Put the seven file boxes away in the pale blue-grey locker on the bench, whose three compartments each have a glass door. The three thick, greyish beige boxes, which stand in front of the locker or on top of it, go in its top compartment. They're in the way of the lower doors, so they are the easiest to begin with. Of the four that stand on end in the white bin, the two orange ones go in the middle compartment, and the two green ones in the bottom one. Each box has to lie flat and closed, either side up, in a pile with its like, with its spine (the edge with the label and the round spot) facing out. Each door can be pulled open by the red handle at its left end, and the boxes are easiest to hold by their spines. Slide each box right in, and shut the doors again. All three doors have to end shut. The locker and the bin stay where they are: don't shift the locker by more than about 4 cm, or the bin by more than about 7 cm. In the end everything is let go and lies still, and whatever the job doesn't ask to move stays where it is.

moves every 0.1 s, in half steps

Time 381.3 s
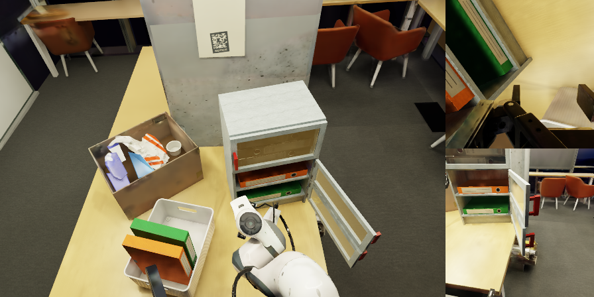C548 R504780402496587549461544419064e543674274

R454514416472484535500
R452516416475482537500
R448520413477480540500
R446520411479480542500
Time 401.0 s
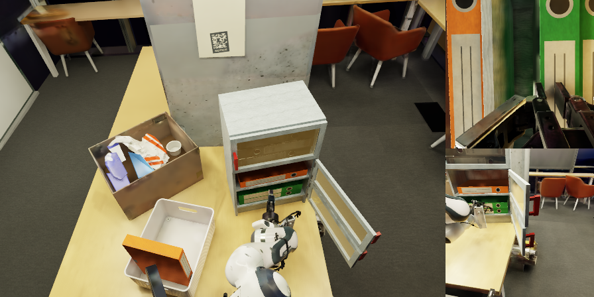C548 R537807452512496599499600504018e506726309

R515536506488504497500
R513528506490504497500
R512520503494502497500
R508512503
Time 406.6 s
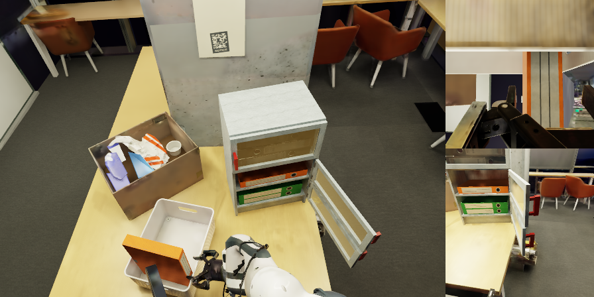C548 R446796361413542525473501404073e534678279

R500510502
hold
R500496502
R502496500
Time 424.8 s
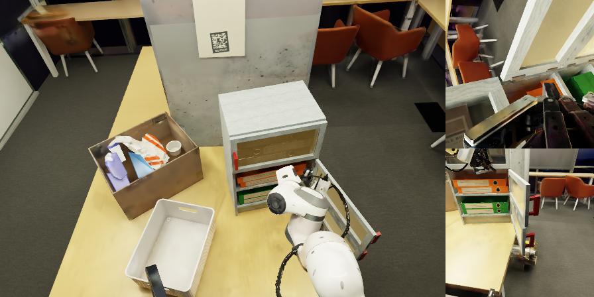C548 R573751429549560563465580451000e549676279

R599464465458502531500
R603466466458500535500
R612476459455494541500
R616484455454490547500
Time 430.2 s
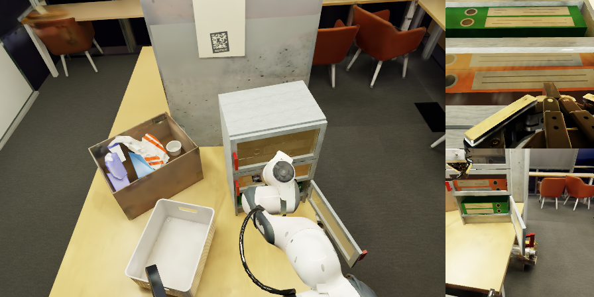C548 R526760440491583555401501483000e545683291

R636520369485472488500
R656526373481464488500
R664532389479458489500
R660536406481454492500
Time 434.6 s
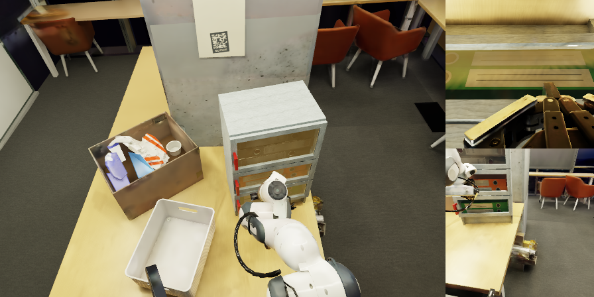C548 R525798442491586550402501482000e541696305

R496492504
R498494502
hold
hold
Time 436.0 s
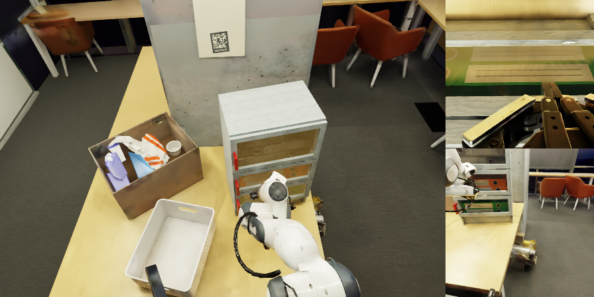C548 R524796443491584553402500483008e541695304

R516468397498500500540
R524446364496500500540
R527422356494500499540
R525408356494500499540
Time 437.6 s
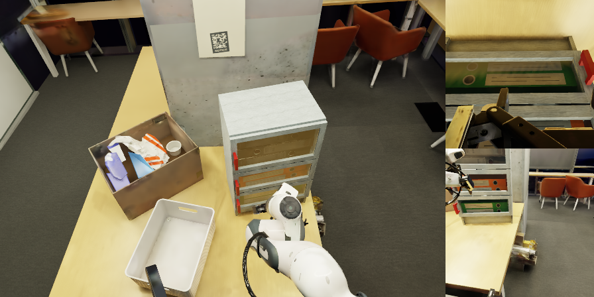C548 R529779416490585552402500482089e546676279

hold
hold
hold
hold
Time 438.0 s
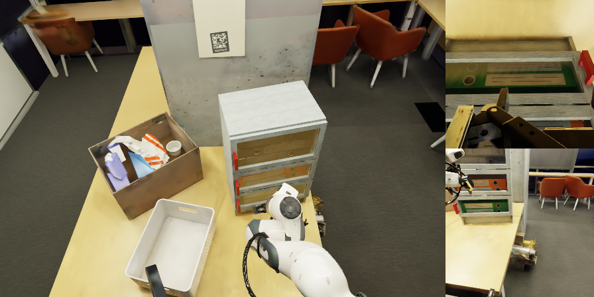C548 R529779416490585552402499483089e546676279

hold
hold
hold
hold
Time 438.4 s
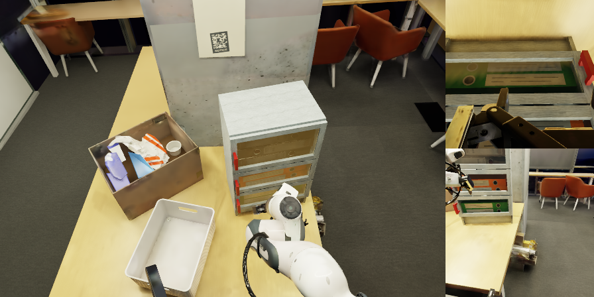C548 R529779416490585552402499483089e546676279

hold
hold
hold
hold
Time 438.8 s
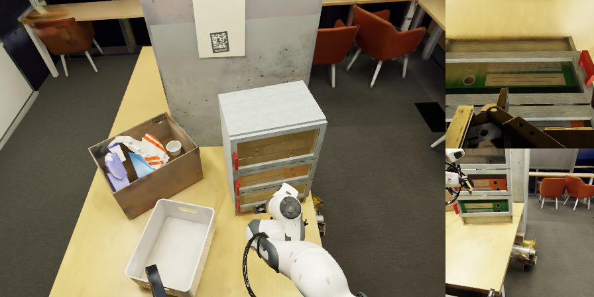C548 R529779416490585552402499483089e546676279

done
